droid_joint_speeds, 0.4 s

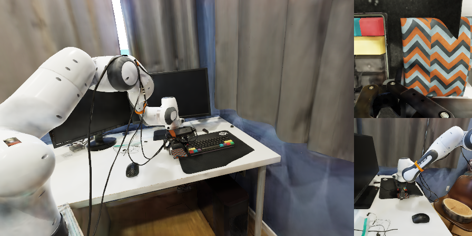R joints 19 51 1 -88 -7 142 -35, 664 236 2, 5 -3 -100, -87 49 -6, 88. Camera 61 -472 533, 63 71 -32, 72 -68 -9

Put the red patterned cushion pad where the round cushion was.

[-0.01, -0.03, 0.01, 0.00, 0.01, -0.04, -0.01, 0.30]
